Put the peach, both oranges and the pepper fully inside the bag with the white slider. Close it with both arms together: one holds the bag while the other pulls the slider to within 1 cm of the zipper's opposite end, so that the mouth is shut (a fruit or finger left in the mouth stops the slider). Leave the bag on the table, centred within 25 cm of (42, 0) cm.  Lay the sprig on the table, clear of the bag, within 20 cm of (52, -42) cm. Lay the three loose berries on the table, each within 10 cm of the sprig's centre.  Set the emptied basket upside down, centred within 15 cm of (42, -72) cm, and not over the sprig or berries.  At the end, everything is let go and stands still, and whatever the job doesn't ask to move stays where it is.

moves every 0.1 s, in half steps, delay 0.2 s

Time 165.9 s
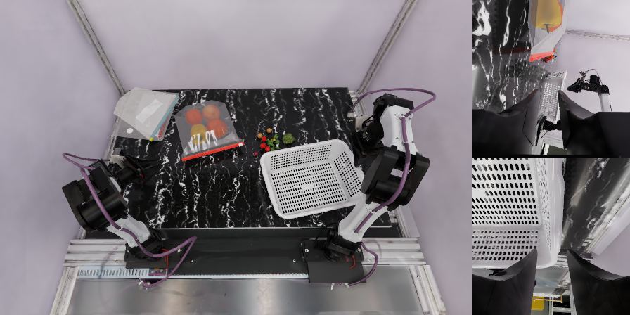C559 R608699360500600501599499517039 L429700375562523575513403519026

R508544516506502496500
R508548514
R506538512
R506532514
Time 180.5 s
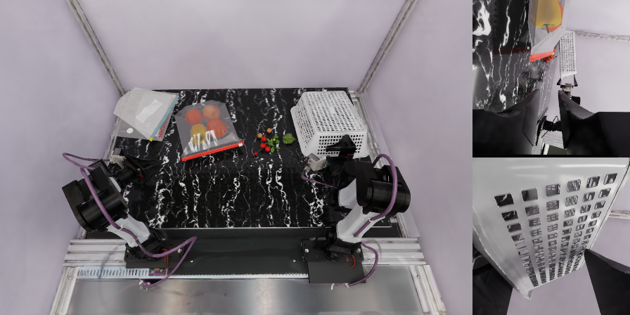C559 R602705388499509600499400509087 L429700375562523575513403519026

R495602446444498510500
R497564446454498507500
R496544444458500507500
R495528448452498507500
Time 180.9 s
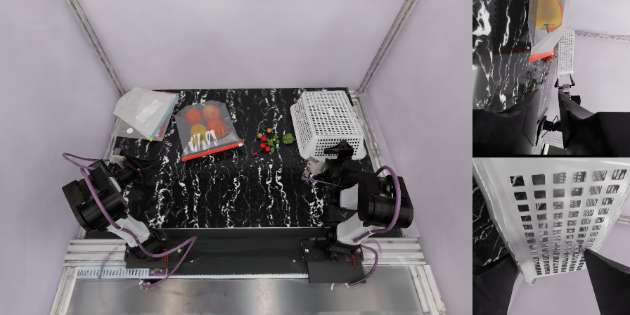C559 R602712384498525597501403525086 L429700375562523575513403519026

R493524452444498508500
R495522458436498508500
R495516462432500510500
R495540460438500510500
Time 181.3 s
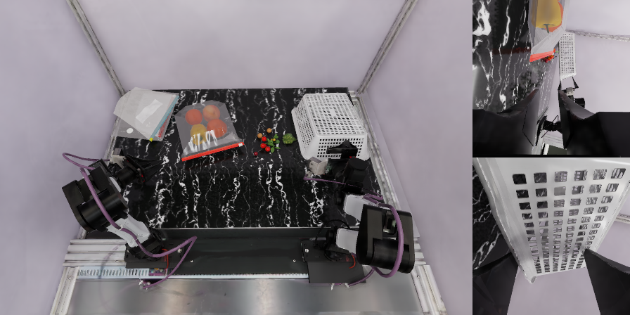C559 R602703380499532595499405532086 L429700375562523575513403519026

R495564456446500509500
R493578456454500509500
R493568464464500507500
R495550472472500507500
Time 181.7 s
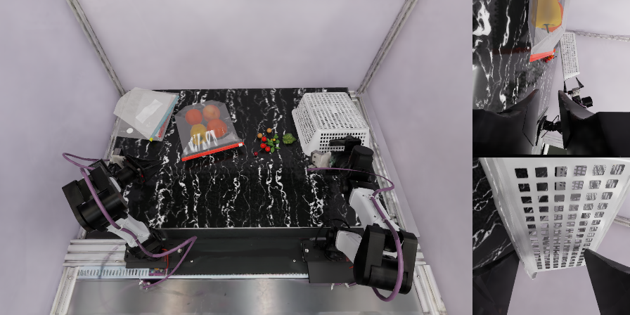C559 R602702378498546589501411546086 L429700375562523575513403519026

R495540478478500507500
R496534482480500507500
R496530484482500504500
R496526488486500504500
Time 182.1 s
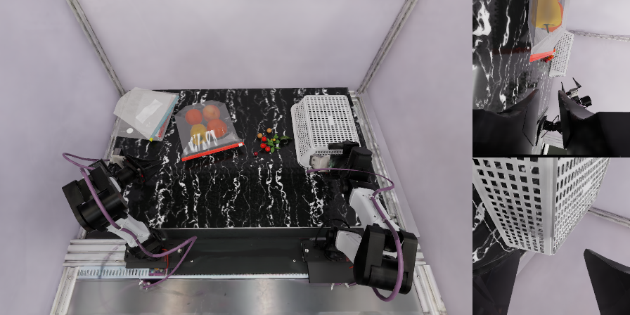C559 R602705376498551586501414551086 L429700375562523575513403519026

R496522488490500504500
R498516492492500502500
R498508496
R498504498
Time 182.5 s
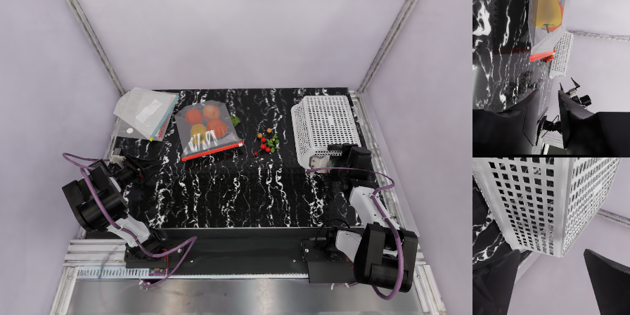C559 R601707375498556583502417556086 L429700375562523575513403519026

hold
R500494502
R500494504
R500494504
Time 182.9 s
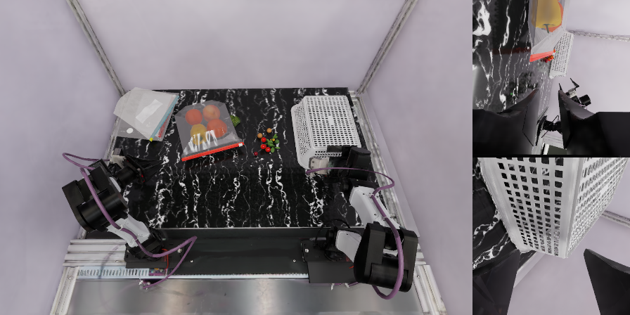C559 R601708374497557582503418557086 L429700375562523575513403519026

R500494504
R500496502
hold
hold
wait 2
